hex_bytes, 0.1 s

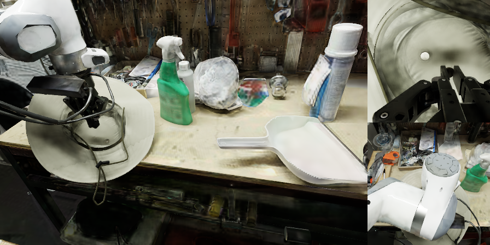R -297 368 564, -1 100 0, -96 -1 28, 14. Camera 430, -5 57 82, 100 9 0

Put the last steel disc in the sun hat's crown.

7FE7E1841800800800FFF
